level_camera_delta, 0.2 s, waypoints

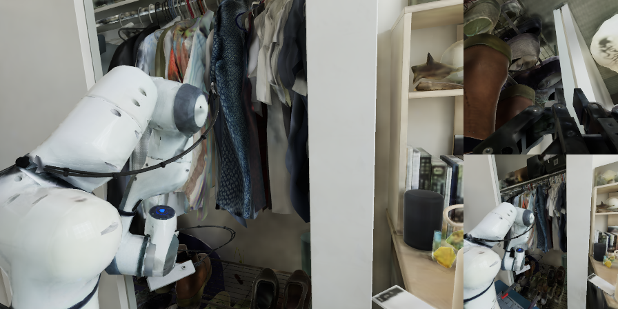R -294 572 833, -26 89 38, -82 0 -57, 17. Camera 481, -1 17 99, 100 7 0

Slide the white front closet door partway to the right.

R458510531503480502499
